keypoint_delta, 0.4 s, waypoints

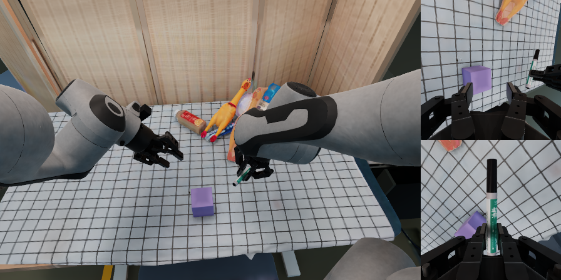R 80 661 444, -32 95 -3, 73 23 -64, 14. L -135 602 460, 58 81 3, 81 -58 4, 48. Camera 826, -3 75 66, 100 3 0

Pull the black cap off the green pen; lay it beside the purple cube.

R466501479482489485467489515 L521508507497501506505497502
